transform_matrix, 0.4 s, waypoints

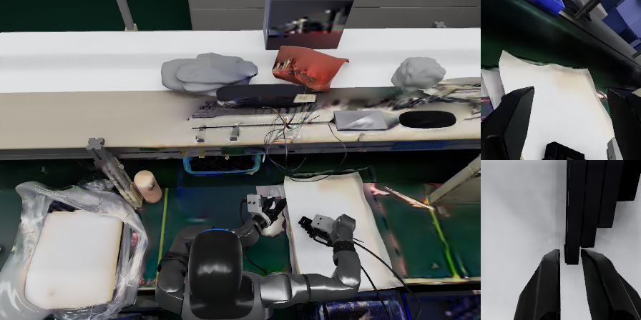R 185 -382 48, -2 -1 -100, 84 -54 -1, 14. L 291 -183 178, 74 -64 -19, -36 -62 70, 49. Camera -96 -29 1101, 51 -3 -86, -4 -100 1
right matrix: 0.539 0.842 -0.019 0.185 0.842 -0.539 -0.012 -0.382 -0.021 -0.010 -1.000 0.048; gripper: 0.014
left matrix: 0.565 -0.362 0.741 0.291 0.448 -0.620 -0.645 -0.183 0.693 0.696 -0.188 0.178; gripper: 0.049

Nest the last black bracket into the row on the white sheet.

right matrix: 0.539 0.842 -0.020 0.184 0.842 -0.539 -0.012 -0.385 -0.021 -0.010 -1.000 0.065; gripper: 0.033
left matrix: 0.566 -0.362 0.741 0.291 0.448 -0.620 -0.645 -0.183 0.692 0.696 -0.189 0.178; gripper: 0.050
